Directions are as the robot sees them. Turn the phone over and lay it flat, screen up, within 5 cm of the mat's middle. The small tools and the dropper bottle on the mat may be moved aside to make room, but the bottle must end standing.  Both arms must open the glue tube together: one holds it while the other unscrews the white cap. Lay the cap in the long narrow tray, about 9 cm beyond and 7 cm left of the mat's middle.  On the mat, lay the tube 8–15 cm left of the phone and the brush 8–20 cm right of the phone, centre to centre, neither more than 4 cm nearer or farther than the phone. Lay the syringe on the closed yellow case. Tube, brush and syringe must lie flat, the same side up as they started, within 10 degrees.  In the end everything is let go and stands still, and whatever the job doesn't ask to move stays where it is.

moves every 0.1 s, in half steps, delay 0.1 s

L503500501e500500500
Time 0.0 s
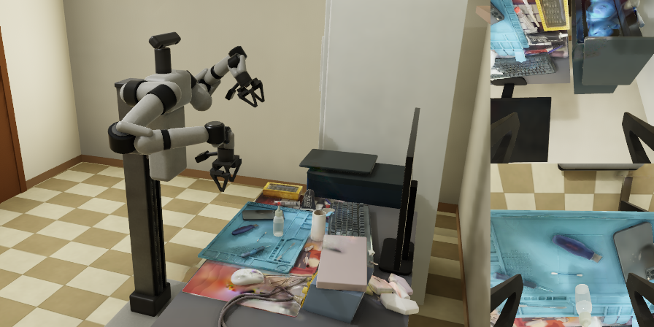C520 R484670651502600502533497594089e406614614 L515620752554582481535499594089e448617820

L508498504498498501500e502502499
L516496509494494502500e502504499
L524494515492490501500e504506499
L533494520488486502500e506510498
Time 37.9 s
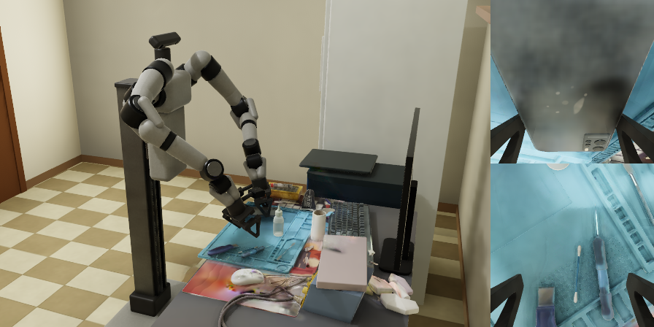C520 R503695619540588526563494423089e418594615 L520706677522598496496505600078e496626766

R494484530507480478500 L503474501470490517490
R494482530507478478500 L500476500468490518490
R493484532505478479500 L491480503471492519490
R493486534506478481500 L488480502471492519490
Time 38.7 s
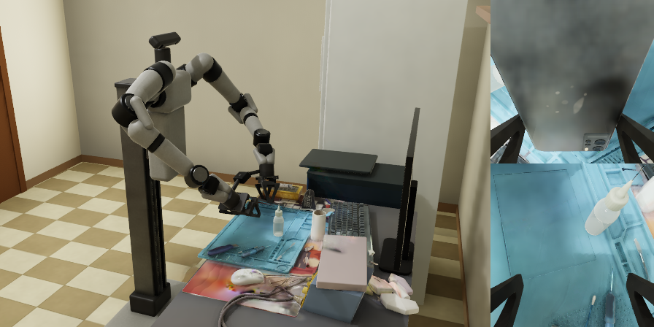C520 R503687634553568550580478444089e412594614 L520696676500590456476543587078e492626781

R501480527505480477500 L491476499469490520490
R500482523505480477500 L490474497469492520490
R499484526507480478500 L491476499469492520490
R502482529507480478500 L493476498469490520490
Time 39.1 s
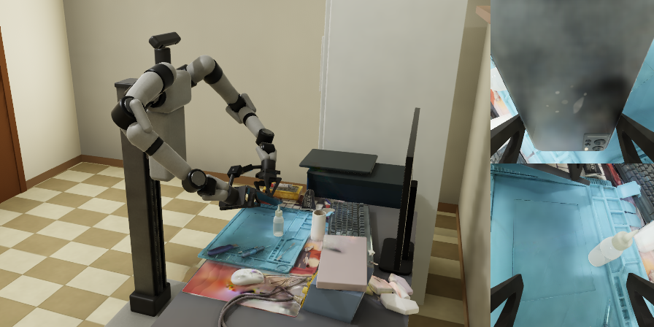C520 R503681640555557561583467455089e412596614 L519691676492577437463557574078e489627786

R503484533505480479500 L493478498471490519490
R502484529506482481500 L492482496472492516490
R501486525506484481500 L494484496474494516490
R501490521503486484500 L496488499479494514490
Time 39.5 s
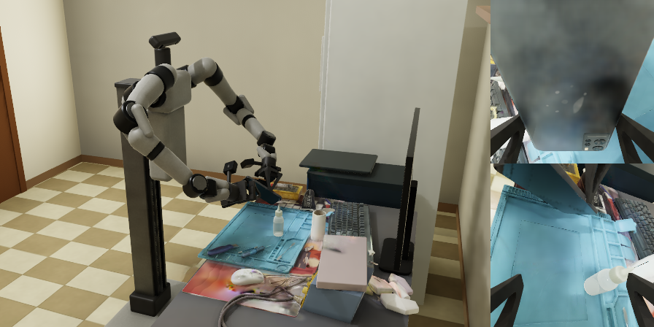C520 R503677646554546571583456465089e414600614 L518687675487562422452565559078e487630788

R502492523503486486500 L494486496479492514490
R504488524505484483500 L495482491478492514490
R501490521505486485500 L495484491479494514490
R502494523505488485500 L495486493479494514490
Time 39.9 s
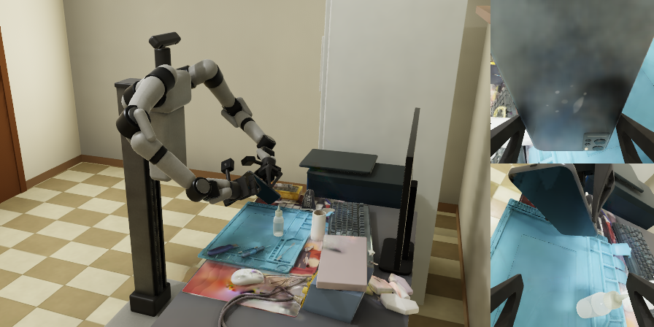C520 R503674650551538577581449472089e415603615 L517685675486550414443567548078e484633789

R502494525505486483500 L494484489477494513490
R504494524505486485500 L493482486477494513490
R506498523504490488500 L493482486481496511490
R506502521503492490500 L495484487483496511490
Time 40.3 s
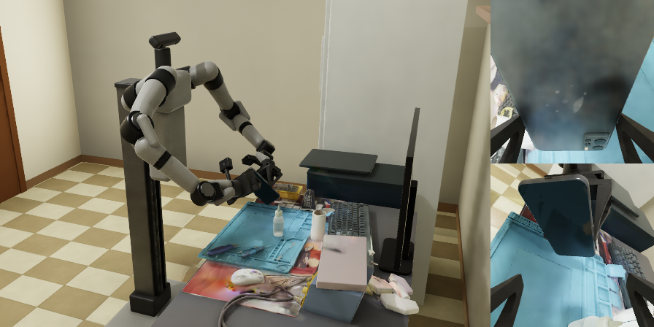C520 R504672655547531583578441478089e418608615 L516684674486537408436567537078e482636789

R505502519504492492500 L496484489484496508490
R505500515502494493500 L498484490486496507490
R503500514502494493500 L495486491486496507490
R503500514501496496500 L499484492488496507490
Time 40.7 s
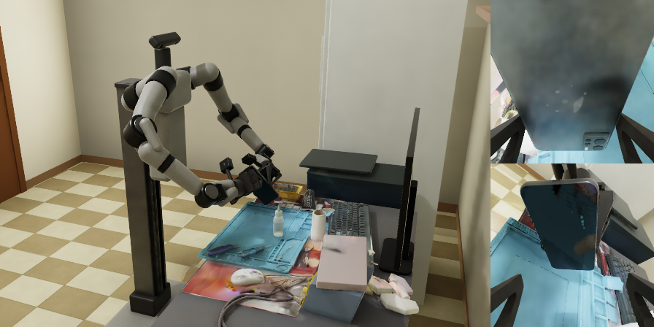C520 R505672658544527585576438480089e419610616 L516682673487528405431567529078e481638788

R504502511 L497488492491498505490
R504502511 L499488492492500503490
R502502512501498497500 L499486492491498503490
R502498512 L500486494491498503490
